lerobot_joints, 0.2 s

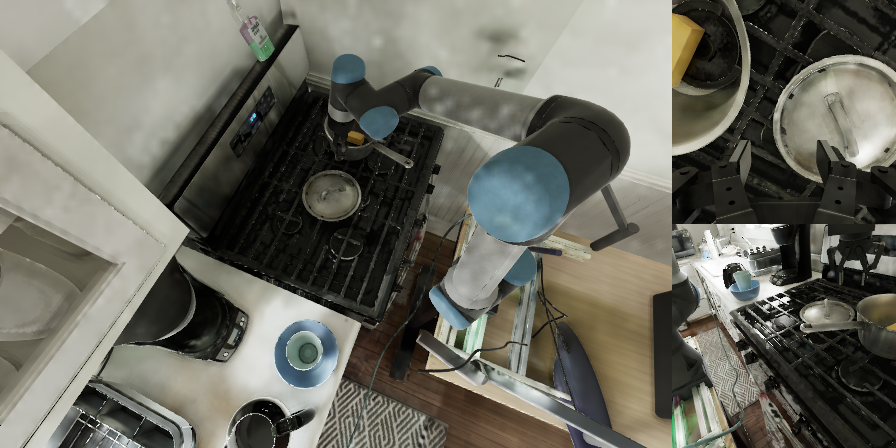R joints -214 -80 106 -120 -87 116, 534 -182 181, 8 1 -100, -51 86 -4, 50. Camera 297 397 967, 16 -39 -90, -92 -39 0
{"j1.pos": -213.9, "j2.pos": -79.5, "j3.pos": 106.0, "j4.pos": -120.1, "j5.pos": -87.0, "j6.pos": 115.6, "grip.pos": 59}

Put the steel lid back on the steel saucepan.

{"j1.pos": -205.5, "j2.pos": -81.9, "j3.pos": 108.2, "j4.pos": -116.4, "j5.pos": -89.9, "j6.pos": 100.8, "grip.pos": 59}
